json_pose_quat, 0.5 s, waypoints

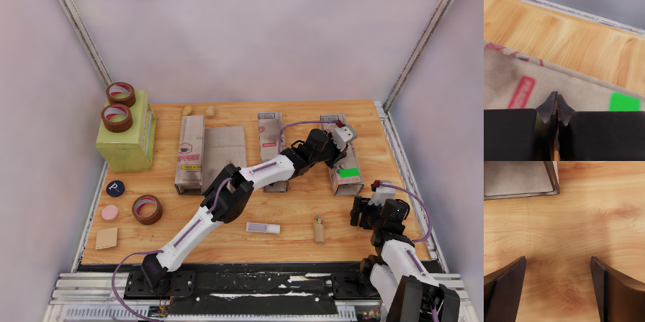R 229 -344 21, 79 -3 -62, -5 -100 -3, 67. L 408 -289 113, 38 -89 -27, -92 -39 0, 0. Camera -177 42 951, 55 2 -83, 1 -100 -2
{"right": {"position": [0.229, -0.344, 0.021], "rotation": [0.001, 0.899, -0.030, 0.437], "gripper": 0.067}, "left": {"position": [0.408, -0.289, 0.113], "rotation": [0.333, 0.663, -0.440, 0.506], "gripper": 0.000}}

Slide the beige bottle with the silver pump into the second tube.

{"right": {"position": [0.189, -0.295, 0.091], "rotation": [0.037, 0.883, -0.069, 0.463], "gripper": 0.068}, "left": {"position": [0.405, -0.286, 0.097], "rotation": [0.325, 0.677, -0.442, 0.491]}}
